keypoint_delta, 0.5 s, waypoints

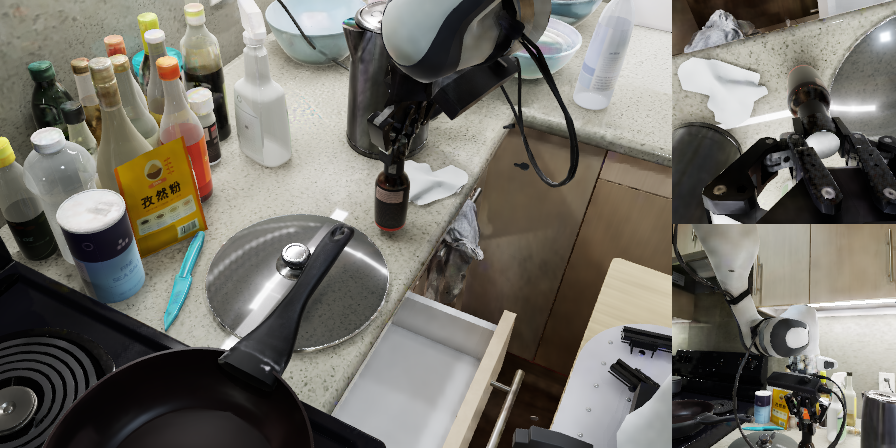R 84 522 721, -12 99 10, -67 0 -74, 33. Camera 669, 0 68 74, 100 0 0

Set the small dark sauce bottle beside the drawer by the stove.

R501509508477499479521499527
